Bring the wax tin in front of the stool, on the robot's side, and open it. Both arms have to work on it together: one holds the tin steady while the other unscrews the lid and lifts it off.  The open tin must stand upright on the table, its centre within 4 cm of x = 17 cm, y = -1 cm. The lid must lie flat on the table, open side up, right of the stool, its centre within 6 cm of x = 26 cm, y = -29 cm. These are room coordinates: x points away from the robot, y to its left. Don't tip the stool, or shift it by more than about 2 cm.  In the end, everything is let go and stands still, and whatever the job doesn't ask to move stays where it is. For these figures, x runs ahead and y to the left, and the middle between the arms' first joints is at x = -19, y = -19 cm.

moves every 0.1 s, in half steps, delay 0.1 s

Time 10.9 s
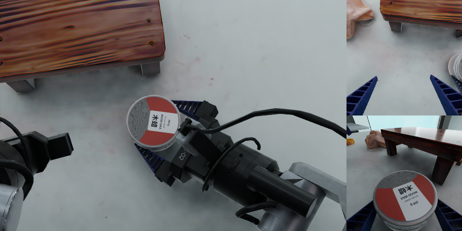C577 R488707292418530549552502585093e594651224 L446687281495591540596494526104e435652202

R427492479504484501490 L527516520480492496500e435460573
R430500482502484498490 L518518514480494500500
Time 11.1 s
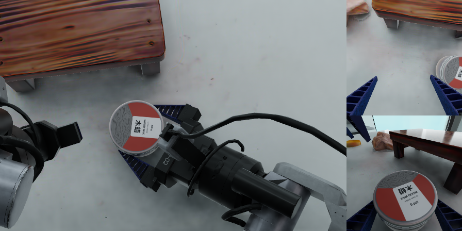C577 R481707290416530545547501588093e591652227 L449689282496594533595493531104e431649209

R429502486502486500490 L522520511480494498500
R427500488502486500490 L523522509482492498500
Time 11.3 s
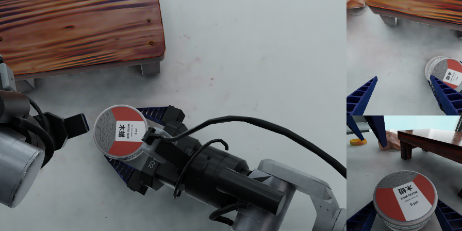C577 R474707288414530541543501590093e587652230 L452691283497597526594494534104e427646216

R433510491500486500490 L521522508482492498500
R440514494500488502490 L518520504482494496500e493478544
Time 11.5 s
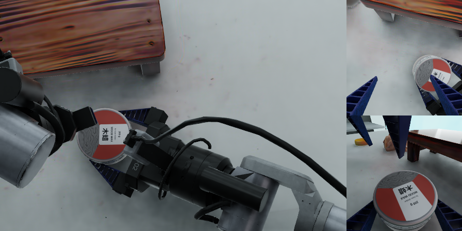C577 R467708287412530536538501592093e582651234 L455693284498598519593495537104e427644221

R454516495502492500490 L511516504486494499500
R464512497502494500490 L509514504490494500500
